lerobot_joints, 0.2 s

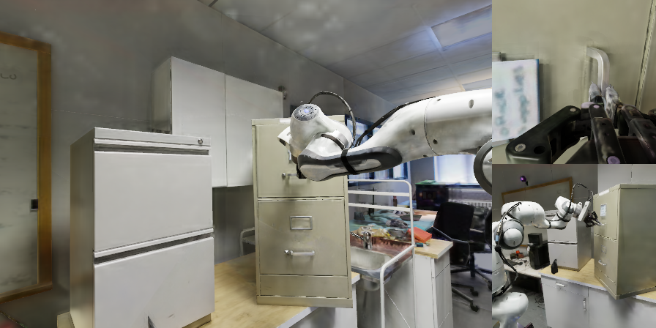R joints 35 -3 -44 -92 -49 134 -36, 683 -230 536, 62 -61 -49, -36 33 -87, 13. Camera 46 515 552, 80 -60 3, -60 -80 -3
{"j1.pos": 35.2, "j2.pos": -3.5, "j3.pos": -43.8, "j4.pos": -91.7, "j5.pos": -48.9, "j6.pos": 134.0, "j7.pos": -36.0, "grip.pos": 14}

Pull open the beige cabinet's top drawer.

{"j1.pos": 36.8, "j2.pos": -15.0, "j3.pos": -36.5, "j4.pos": -100.1, "j5.pos": -59.0, "j6.pos": 126.9, "j7.pos": -29.0, "grip.pos": 0}
